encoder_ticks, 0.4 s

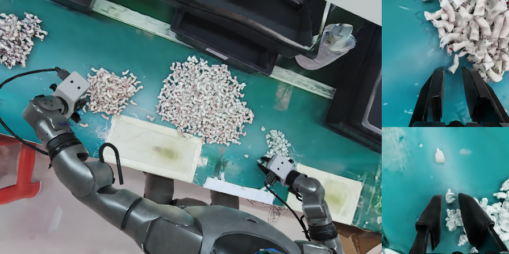R joints 8 -54 11 -31 -1 33 52, 160 -157 9, 19 50 -85, 94 -35 0, 19. L joints -17 63 6 63 -4 2 -66, 195 415 10, 37 -18 -91, -43 -90 0, 20. Camera 162 241 735, 6 -20 -98, 27 -94 20
2142,1428,2176,1699,2042,2426,2636,19,1856,2762,2115,2760,2005,2069,1299,20

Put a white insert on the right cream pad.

2142,1429,2177,1700,2041,2422,2635,3,1857,2762,2115,2760,2005,2069,1299,20
